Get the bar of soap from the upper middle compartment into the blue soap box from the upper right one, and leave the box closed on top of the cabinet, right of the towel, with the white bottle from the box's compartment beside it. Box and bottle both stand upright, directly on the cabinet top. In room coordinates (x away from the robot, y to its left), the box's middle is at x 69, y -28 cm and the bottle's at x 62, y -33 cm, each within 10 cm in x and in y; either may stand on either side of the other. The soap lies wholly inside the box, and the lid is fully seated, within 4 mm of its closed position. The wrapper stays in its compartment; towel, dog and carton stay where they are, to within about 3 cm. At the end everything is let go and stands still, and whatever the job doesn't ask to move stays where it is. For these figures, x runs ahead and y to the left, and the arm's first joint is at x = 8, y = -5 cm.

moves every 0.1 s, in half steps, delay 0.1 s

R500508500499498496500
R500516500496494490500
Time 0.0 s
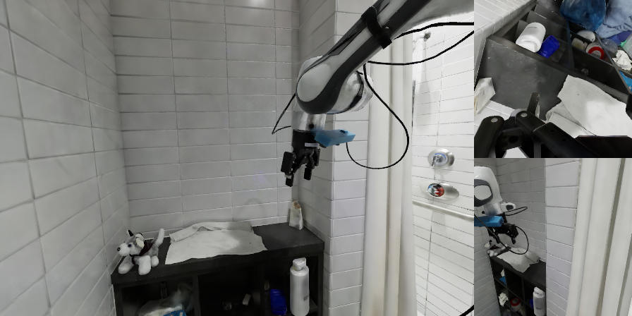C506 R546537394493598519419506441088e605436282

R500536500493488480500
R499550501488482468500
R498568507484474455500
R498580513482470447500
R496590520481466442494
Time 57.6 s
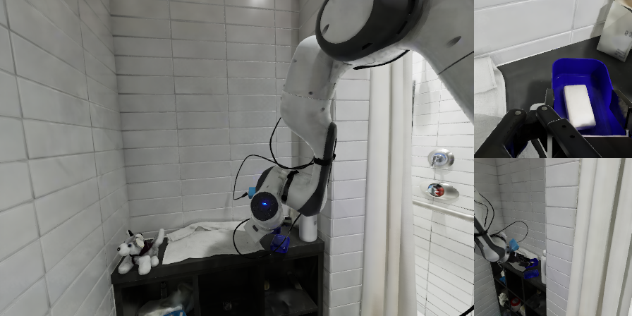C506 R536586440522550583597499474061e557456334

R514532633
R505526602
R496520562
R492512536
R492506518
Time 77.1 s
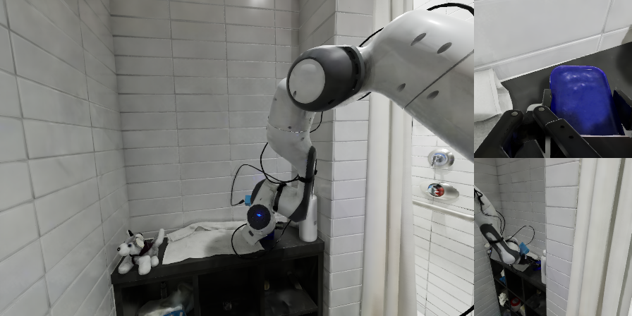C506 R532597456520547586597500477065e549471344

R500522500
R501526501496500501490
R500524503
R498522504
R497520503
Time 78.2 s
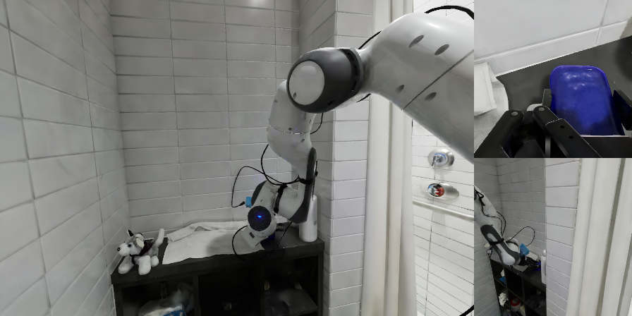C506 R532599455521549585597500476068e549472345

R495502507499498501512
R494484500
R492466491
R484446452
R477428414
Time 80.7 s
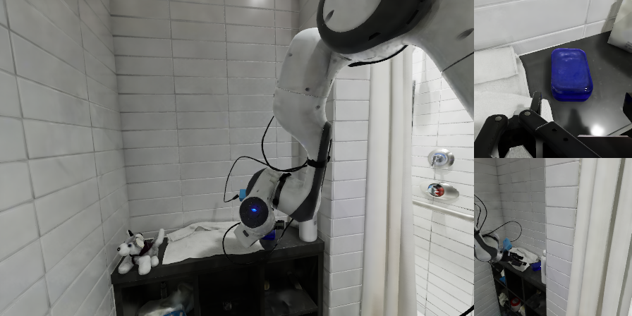C506 R526585430521549585597500476084e554455328

R497504503
R497504503
R497504503
R497504503
R497504503
R497504503
R497504503
R497504503
R497504503
R499504501
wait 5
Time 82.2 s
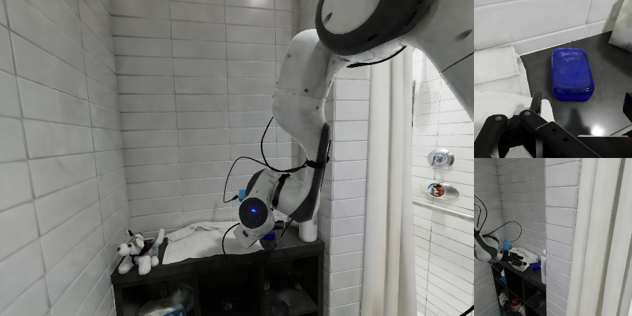C506 R526585430521548585597500477084e554455328

hold
hold
hold
hold
hold
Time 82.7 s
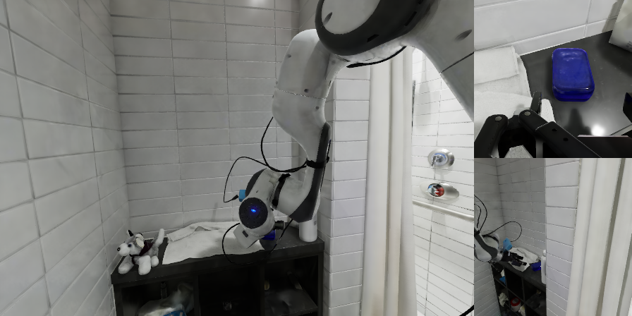C506 R526585430520549585597500476084e554455329

hold
hold
hold
hold
hold
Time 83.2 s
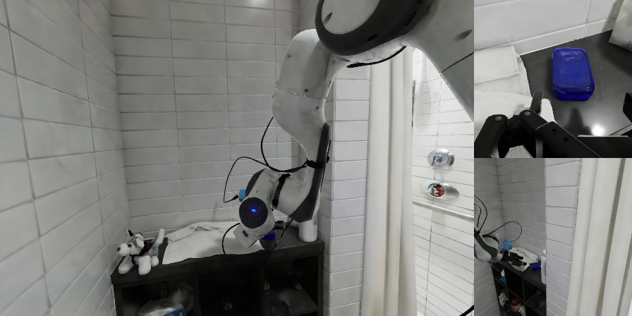C506 R526585430520549585597500476084e554455329

done
